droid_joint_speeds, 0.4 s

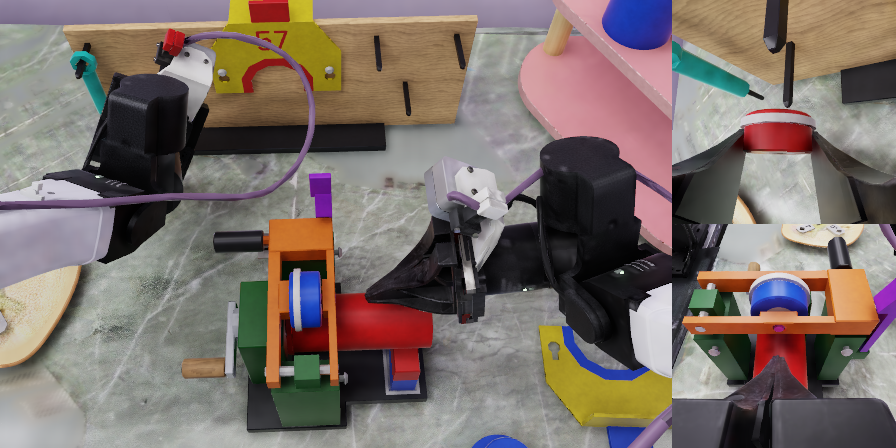R joints 21 85 41 17 -70 -26, 253 -44 166, -5 99 -16, 100 5 -1, 0. L joints -21 108 61 16 -34 17, 483 233 106, 87 27 -41, 2 -86 -52, 52. Camera 5 -10 706, 51 1 -86, 1 -100 -1

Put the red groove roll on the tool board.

[0.00, 0.00, 0.00, 0.00, 0.00, 0.00, 1.00, 0.00, 0.00, 0.00, 0.00, 0.00, 0.01, 0.54]
